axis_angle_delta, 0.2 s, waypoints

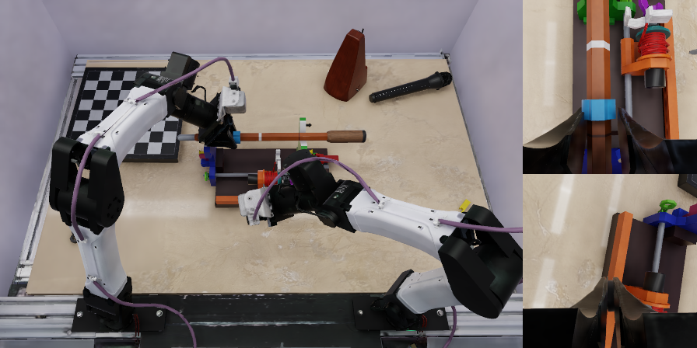R 218 4 108, 14 81 -57, 87 18 45, 6. L 374 57 140, -1 -81 -59, -100 0 3, 27. Camera -165 -13 957, 48 1 -88, 0 -100 -1

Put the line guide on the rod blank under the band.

right position: 3.3 0.3 2.8; rotation: 0.65 -0.17 -0.74 17.6; gripper: 0.0
left position: 0.1 0.2 0.0; rotation: 0.70 -0.32 -0.64 0.2; gripper: 1.6
